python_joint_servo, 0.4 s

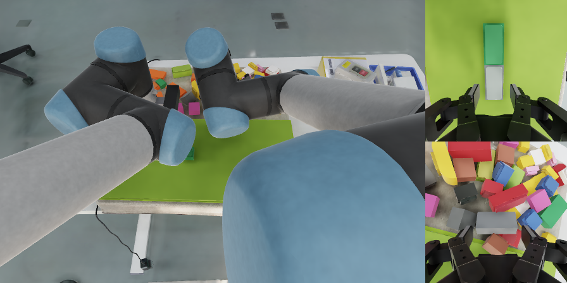R joints -167 -68 105 -147 -106 -8, 614 -41 60, 38 -20 -90, 25 -92 31, 68. L joints -207 -86 117 -121 -90 65, 473 158 66, 0 1 -100, -100 4 0, 44. Camera 86 -6 625, 57 2 -82, 0 -100 -3
right.servo_j([-2.915, -1.190, 1.834, -2.557, -1.855, -0.136])
right.gripper.move(0.068)
left.servo_j([-3.616, -1.510, 2.046, -2.106, -1.566, 1.138])
left.gripper.move(0.044)

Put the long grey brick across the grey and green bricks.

right.servo_j([-2.919, -1.177, 1.835, -2.573, -1.852, -0.140])
